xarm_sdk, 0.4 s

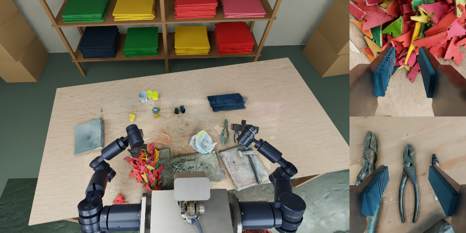R 601 -408 103, 53 -9 -84, -18 -98 -1, 43. L 426 290 132, 1 3 -100, -100 10 -1, 25. Camera -98 41 1363, 54 1 -84, -2 -100 -2
right.set_servo_cartesian([601.0, -407.8, 102.7, -179.6, -32.4, -10.4])
right.set_gripper_position(397)
left.set_servo_cartesian([426.2, 289.8, 132.2, -179.6, 1.6, -95.5])
left.set_gripper_position(229)

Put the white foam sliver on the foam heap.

right.set_servo_cartesian([601.3, -407.8, 102.6, -179.6, -32.4, -10.5])
right.set_gripper_position(390)
left.set_servo_cartesian([472.4, 280.9, 112.6, -180.0, -5.2, -87.7])
left.set_gripper_position(222)
